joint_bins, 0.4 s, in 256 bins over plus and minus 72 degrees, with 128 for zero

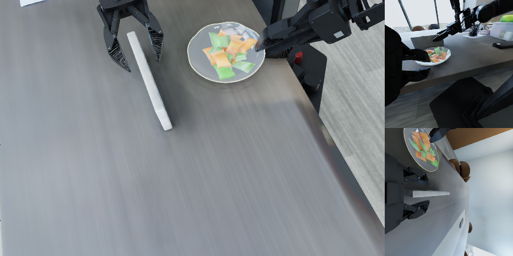R joints 21 -26 30 -110 2 1 31, 258 58 49, 36 87 -34, 92 -38 0, 53. L joints 82 40 3 -125 -89 -5 13, 58 187 24, 55 -54 -64, -45 45 -77, 17. Camera 458 471 602, -28 -39 -88, -74 67 -7

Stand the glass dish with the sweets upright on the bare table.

130 126 126 123 127 130 128 160 132 129 131 127 128 128 130 50
